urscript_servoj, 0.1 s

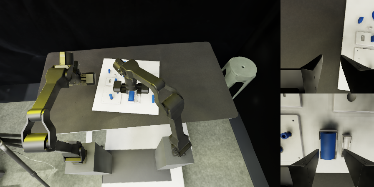R joints 36 114 92 -67 1 43, 311 -32 63, 2 -1 -100, -13 -99 0, 43. L joints -3 86 70 -47 -1 -1, 364 233 145, 46 -1 -89, -3 -100 -1, 32. Camera -115 -49 865, 47 -3 -88, -8 -100 0
servoj([0.6238, 1.9956, 1.5979, -1.1613, 0.0203, 0.7535]) # right
rq_move(128) # right
servoj([-0.0596, 1.5045, 1.2293, -0.8166, -0.0191, -0.0215]) # left
rq_move(160) # left

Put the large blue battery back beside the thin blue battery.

servoj([0.6261, 2.0151, 1.6034, -1.1548, 0.0138, 0.7613]) # right
rq_move(125) # right
servoj([-0.0308, 1.4469, 1.1940, -0.8062, -0.0098, -0.0032]) # left
rq_move(161) # left
